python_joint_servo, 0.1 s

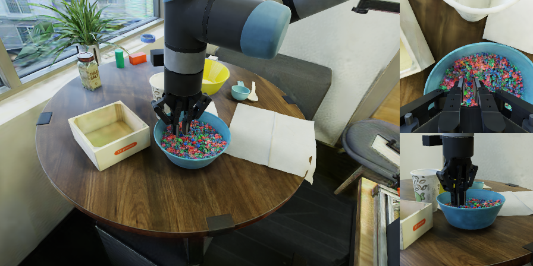R joints -177 -57 92 -125 -90 39, 646 171 65, 0 0 -100, -59 -81 0, 15. Camera 428 516 417, 32 -67 -66, -86 -51 10
arm.servo_j([-3.086, -0.988, 1.599, -2.178, -1.571, 0.682])
arm.gripper.move(0.015)

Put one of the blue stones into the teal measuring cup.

arm.servo_j([-3.086, -0.983, 1.602, -2.186, -1.570, 0.682])
